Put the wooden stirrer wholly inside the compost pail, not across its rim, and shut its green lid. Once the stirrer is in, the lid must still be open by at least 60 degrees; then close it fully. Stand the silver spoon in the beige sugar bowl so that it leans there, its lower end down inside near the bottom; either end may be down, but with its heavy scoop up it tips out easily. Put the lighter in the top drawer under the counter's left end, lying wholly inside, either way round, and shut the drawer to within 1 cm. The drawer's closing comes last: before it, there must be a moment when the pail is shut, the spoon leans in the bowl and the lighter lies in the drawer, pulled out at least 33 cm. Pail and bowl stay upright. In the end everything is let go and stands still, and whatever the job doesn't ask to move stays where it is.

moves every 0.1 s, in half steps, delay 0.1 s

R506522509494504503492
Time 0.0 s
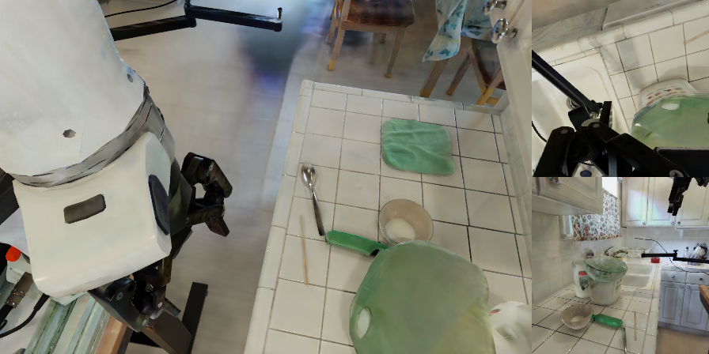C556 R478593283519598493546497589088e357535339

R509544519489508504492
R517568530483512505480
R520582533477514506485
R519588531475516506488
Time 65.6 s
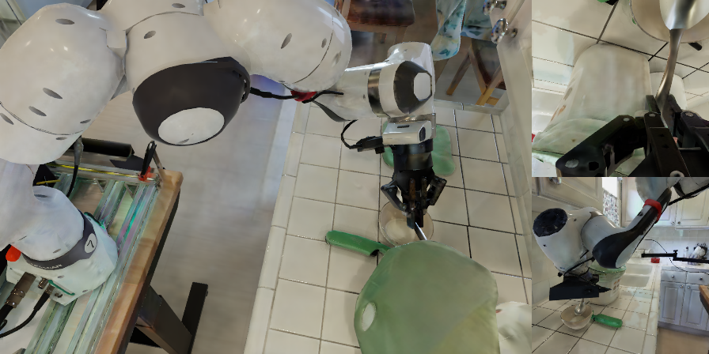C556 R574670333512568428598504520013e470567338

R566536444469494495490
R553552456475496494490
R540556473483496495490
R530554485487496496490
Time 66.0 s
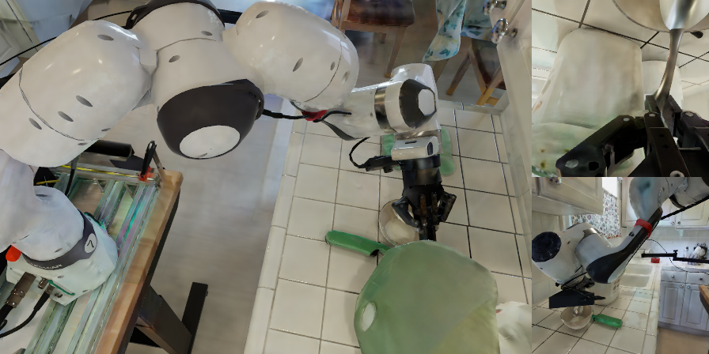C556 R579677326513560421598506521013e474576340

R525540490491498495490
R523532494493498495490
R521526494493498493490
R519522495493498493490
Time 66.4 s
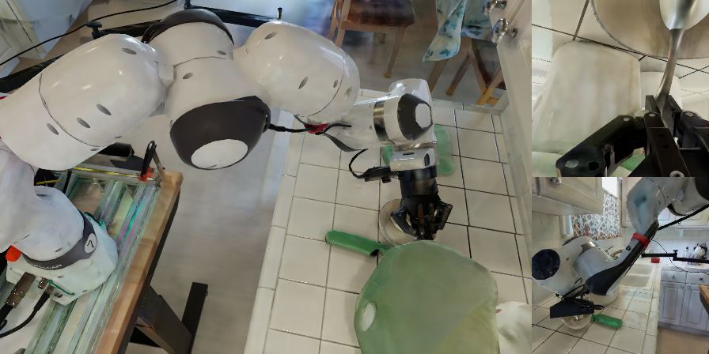C556 R580683325513559421598507521013e475582341

R517520495493498493490
R518518497495498493490
R518518497495498493490
R518520497495498493490
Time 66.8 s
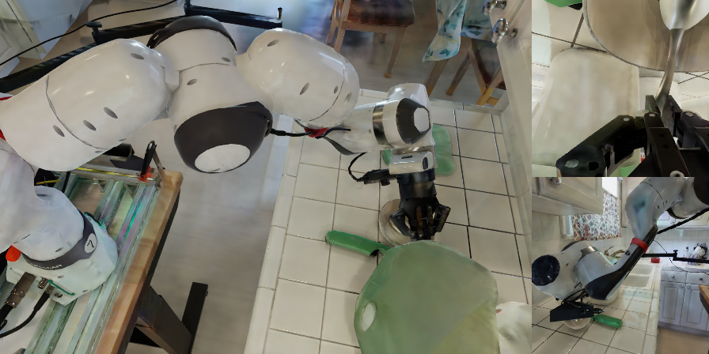C556 R580685326513559420598507521013e476584341

R516520497495498493490
R516516497495498493490
R516510497495498493490
R516506497495498493521
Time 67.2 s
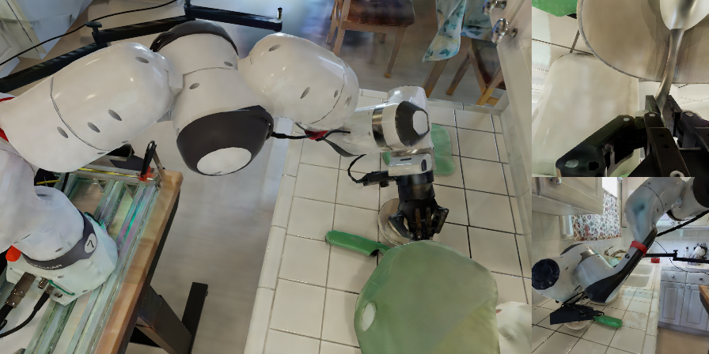C556 R581687326513559420598507521013e476586342

R516506497495498493521
R516506497495498493521
R515504495495498493512
R511504496495498493500
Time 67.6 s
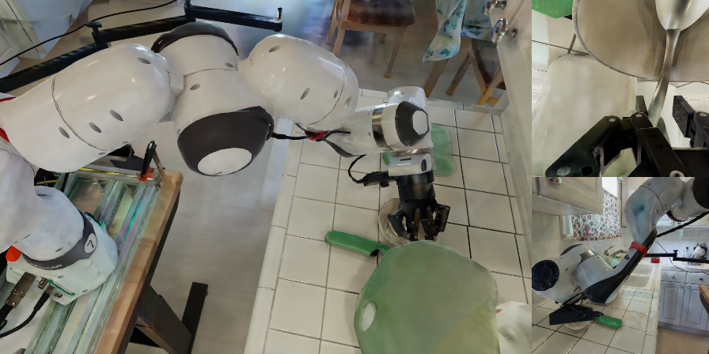C556 R582687326514558420598506521034e476587342

R508504497
R506502499
hold
hold
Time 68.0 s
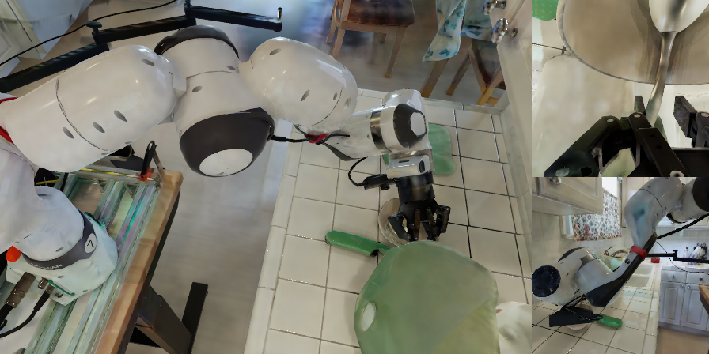C556 R582688325515556419598504522034e476588343

hold
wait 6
R494486513
R493472528
R480458552
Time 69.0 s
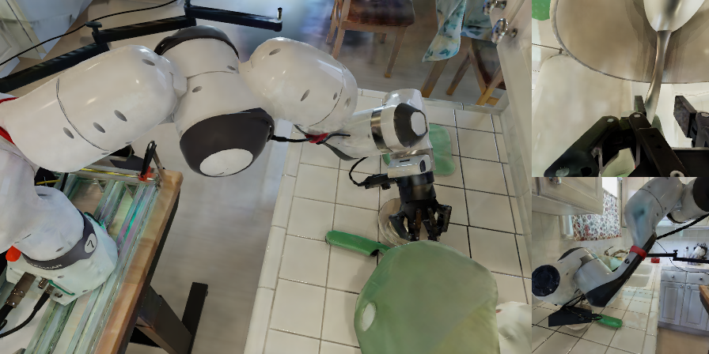C556 R583687326516556419597504522034e476587343

R469444570500498502500
R459444570
R434458568501500506507
R418474565501498506506
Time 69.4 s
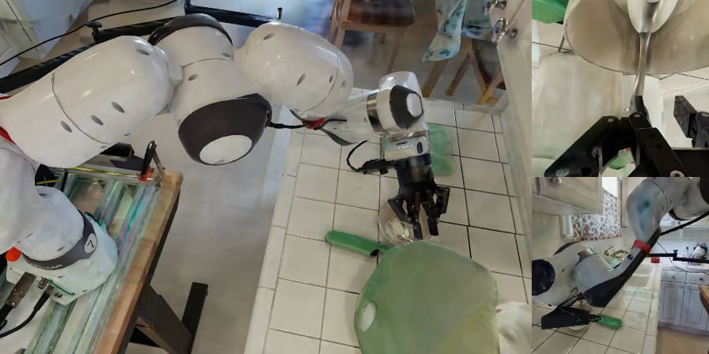C556 R581682338520557420597503526039e474583347

R405486561501496506505
R416488541501498506500
R414488541501498506505
R414488543501496506505
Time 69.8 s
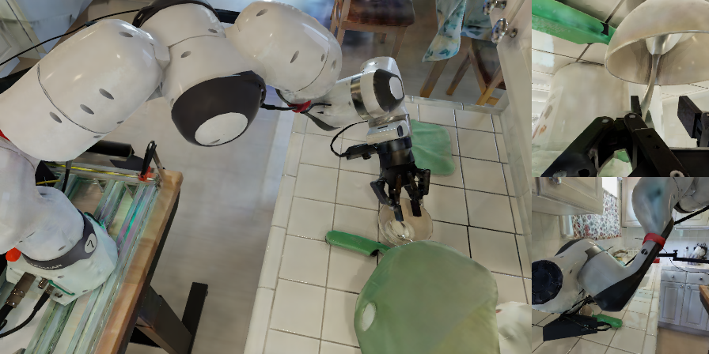C556 R574682346522557421596504529042e472578349

R407490552501494506500
R422488542501496504500
R421488546501494504500
R419488548501492504500
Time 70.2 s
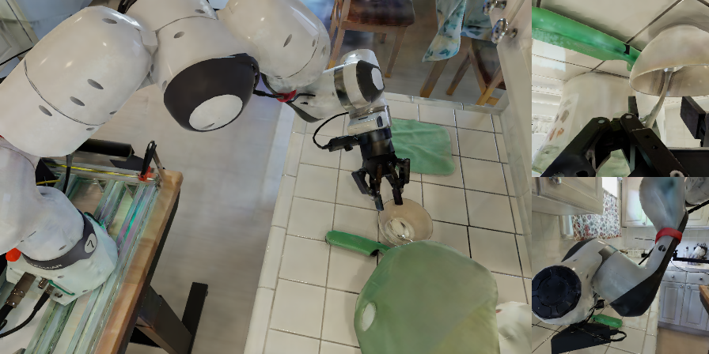C556 R564683355524558422594506533046e469573352

R412490554503492504500
R426488543502494502500
R426490545502492502508e466450516
R425492547503490504508
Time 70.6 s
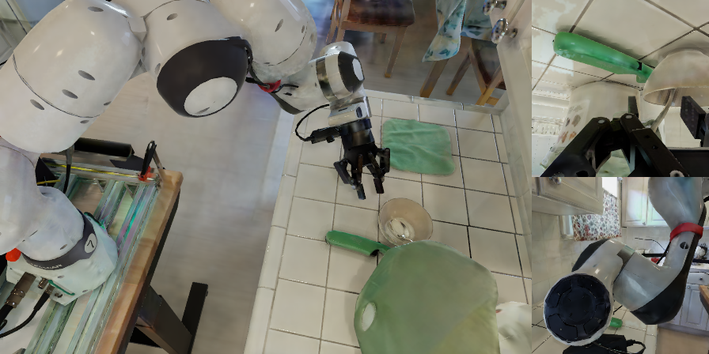C556 R556684362526559424593506537048e467570354

R416496555503488504505
R430492540503490504500
R428494545503490504500
R427498549505488503500
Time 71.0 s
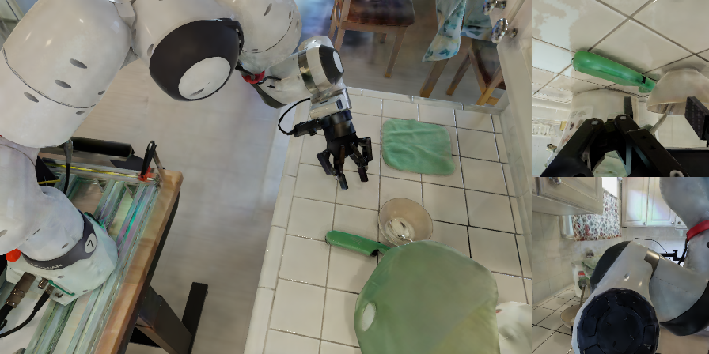C556 R547686371531560426590507543054e463566357

R420502556507486505500
R432498544505488503500
R432498544505486503500
R433500548505482503500
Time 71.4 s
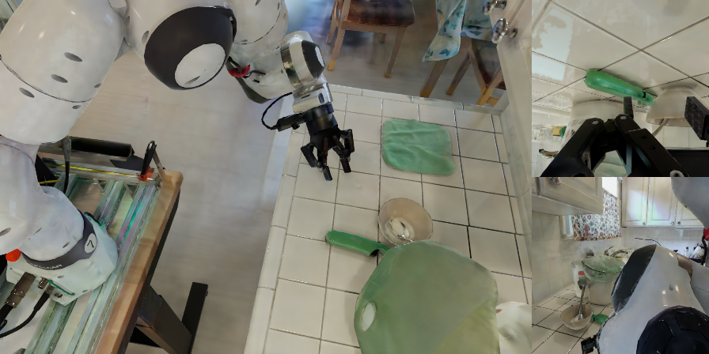C556 R539688379534562429587508549054e461564359

R428502557505480505500
R442498542503484504500
R441498547504482501500
R440502551504480501500
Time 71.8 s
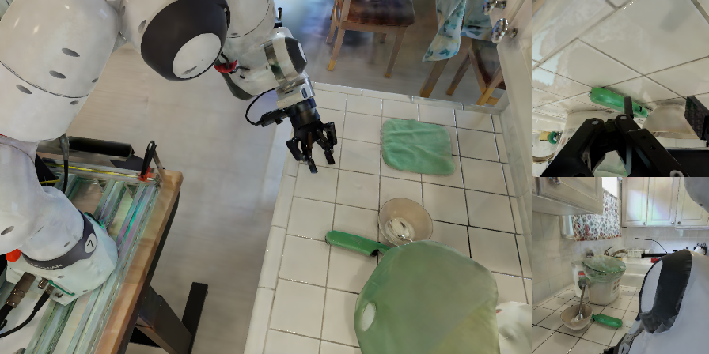C556 R531691387538565433582510556054e459563361

R433506558505476503500
R445500544504482501500
R443500546504480501500
R441500549505480503500
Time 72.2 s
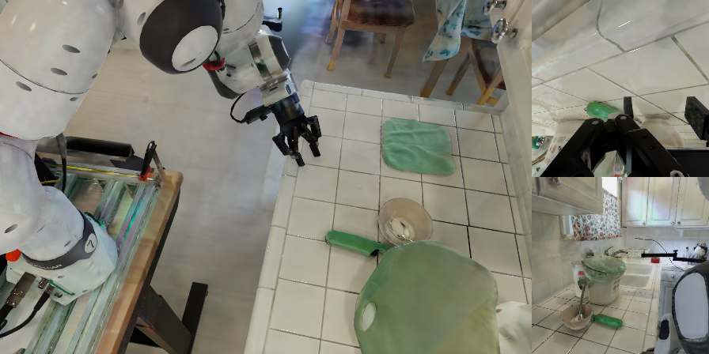C556 R523695396543567440576510565054e457562364

R434504556505476503500
R447498544504482501500
R445500546504480501500
R444504552505480503500
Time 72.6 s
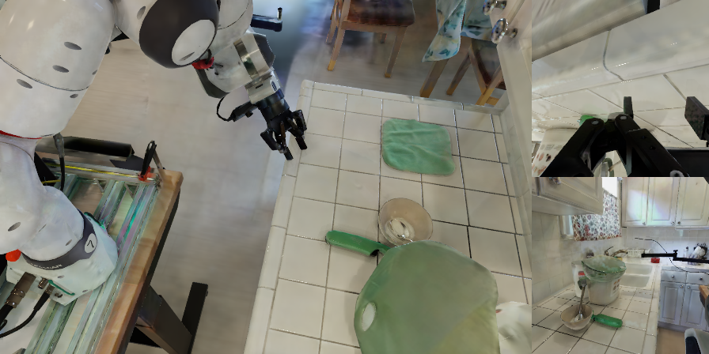C556 R515698404547570446569510572054e455562366

R437508559507476503500e473484521
R449504545505482503500e474484517
R448508549504480501500
R450512553504478501500
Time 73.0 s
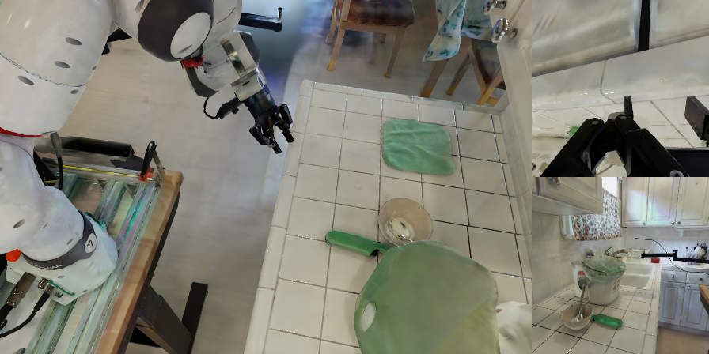C556 R507701413550572452561510579054e453562369

R447520560506474501500
R459518545504480501500
R464530549504480501500
R471542554505478503500
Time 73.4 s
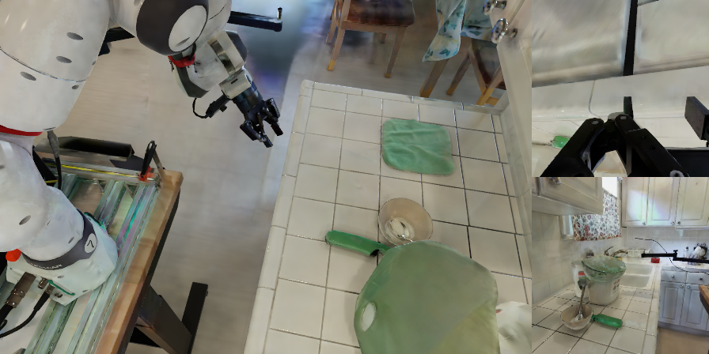C556 R502704420554574459552509585054e451563372

R473554566507474503500
R480544552504480501500
R497552553504482499500
R511562555506480499500
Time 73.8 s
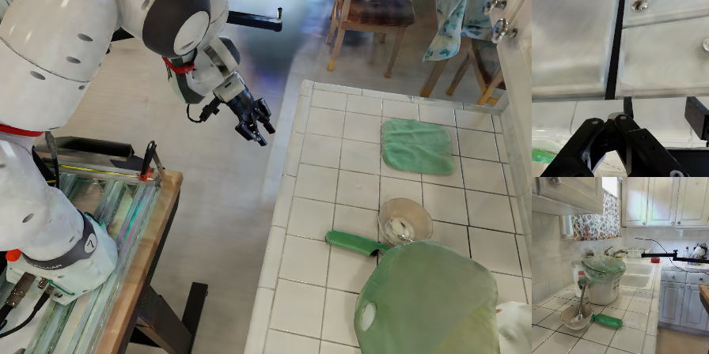C556 R498711427557575467542508591054e452568375

R523574561508478499500
R518562548506484499500
R526566546506486497500
R531568550506486497500
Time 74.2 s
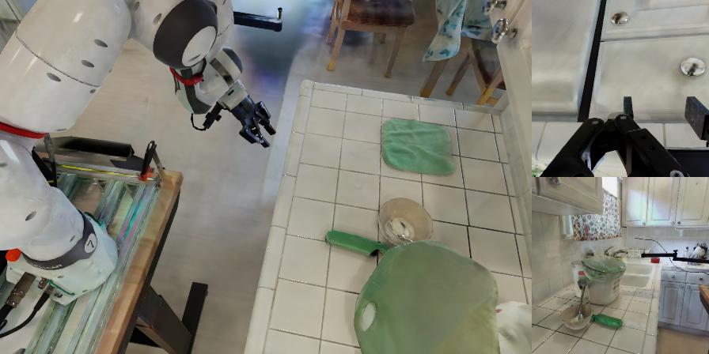C556 R501720432560576475533506594054e453575378

R537570552508484497500
R530560546508488497500
R529556542506490497500
R525548538506490497500
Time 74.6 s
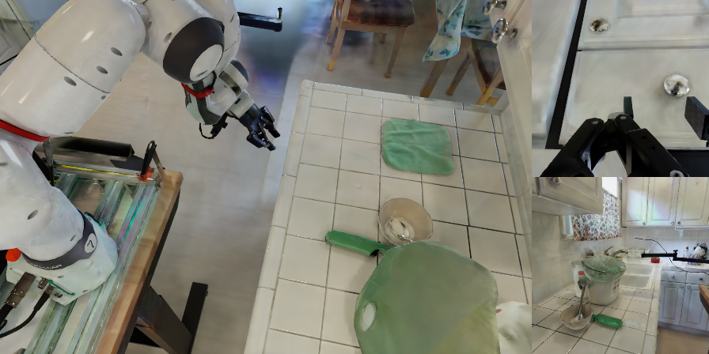C556 R505729437562576481526503596054e455584380

R523542539506490497500
R520536535506492497500
R518530532504494497500
R515524528504494497500
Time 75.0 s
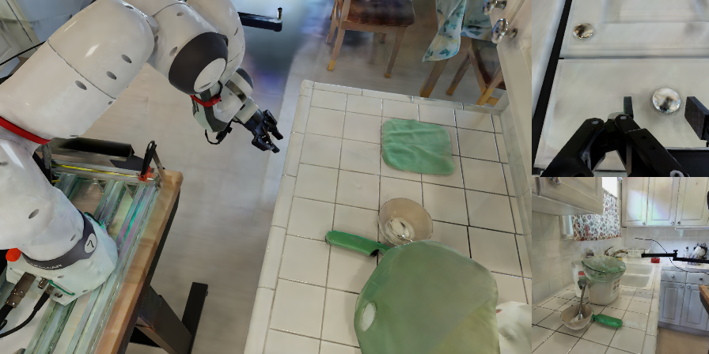C556 R508735440563576484522501597054e456590381

R515520526504494497500
R512518524504494497500
R512518522
R512518522
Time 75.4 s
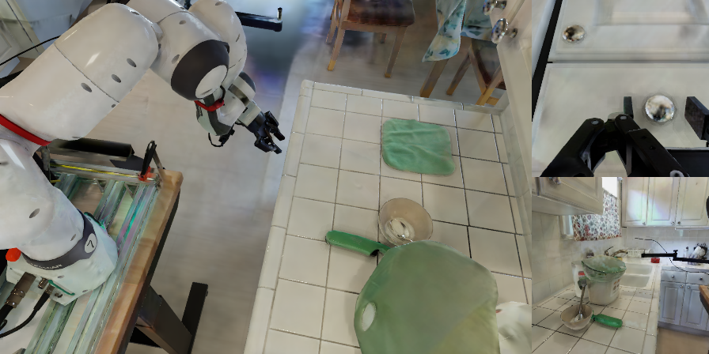C556 R510738442564575486521500598054e456593381

R510514521
R505508517
R503504516
R502502514
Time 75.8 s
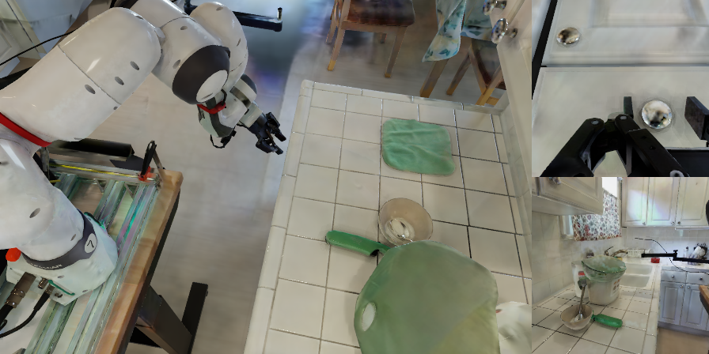C556 R510739442564575487521500598054e456595382

R502500514
R502500514
R502500510
R501500506
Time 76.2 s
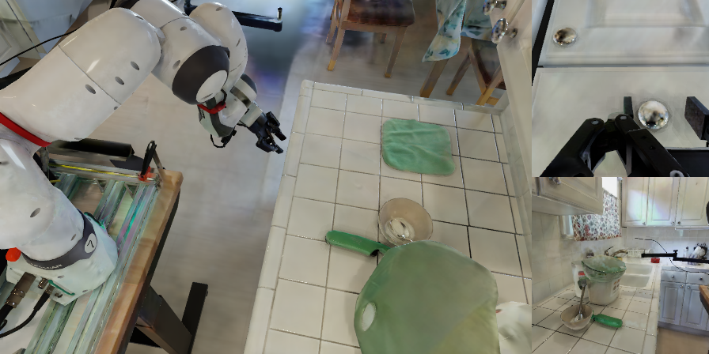C556 R511739444565575487520499598054e456596382

hold
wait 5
R508504497
R515508493
R527512491
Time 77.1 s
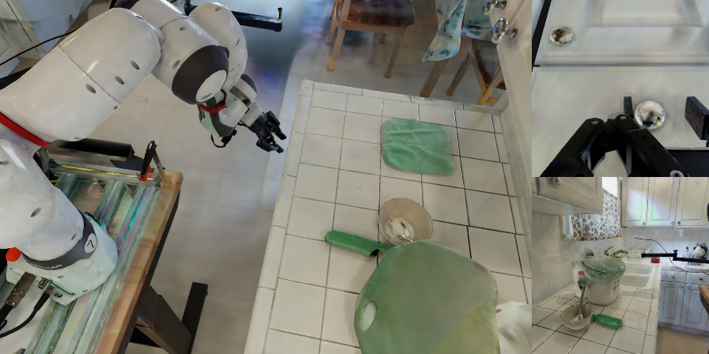C556 R512740444565575488519499598054e456596382

R534516488
R534514488
R533512490
R521508494
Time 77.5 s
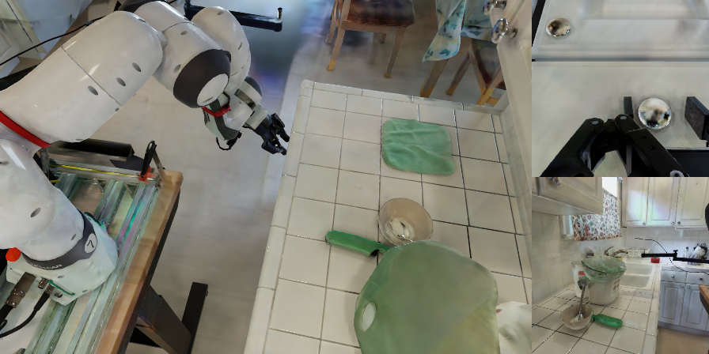C556 R516741442565575488519500598054e456598382

R512506498
R504504499
hold
R500502498500500502460
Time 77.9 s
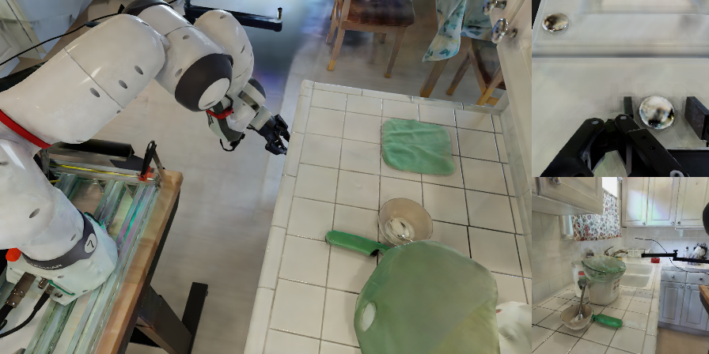C556 R518741442565575488519499598054e457599381

R500502498500500502460
R500502498500500502460
R502502498500500502460
R500498498502500502468
